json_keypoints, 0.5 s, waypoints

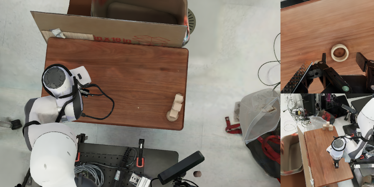R 537 175 41, 0 0 -100, 18 98 0, 65. Camera 420 -106 1411, 10 1 -99, 13 -99 0
{"arm": {"points": [537.8, 174.9, 160.8, 529.8, 132.9, 40.9, 544.9, 216.4, 40.7]}}

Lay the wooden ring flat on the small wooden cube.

{"arm": {"points": [539.0, 175.0, 134.4, 534.8, 152.7, 14.5, 542.4, 196.9, 14.4]}}
